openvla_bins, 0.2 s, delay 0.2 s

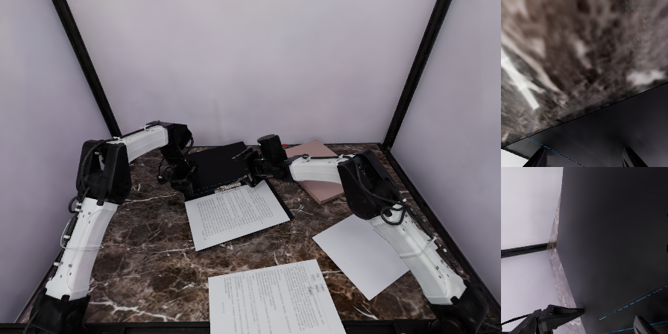R -40 3 932, -69 2 72, 38 86 34, 78. L -206 76 917, 29 76 59, 17 -64 75, 59. Camera 657, -2 -77 -64

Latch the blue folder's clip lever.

123 127 125 128 131 128 207 128 128 128 127 129 129 155
